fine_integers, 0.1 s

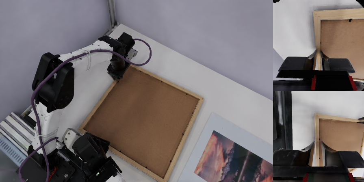R 159 196 48, 23 65 -72, 94 5 34, 27. L 448 320 26, 19 9 -98, 5 -99 -9, 16. Camera 137 -6 756, 37 26 -89, 57 -82 0
15873,19592,4825,-17295,-20600,-10110,2740,44800,32013,2626,-30348,-668,-3024,1566

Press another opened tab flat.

15704,20000,3917,-17092,-20722,-10046,1648,43498,31746,243,-30554,-618,-1818,0
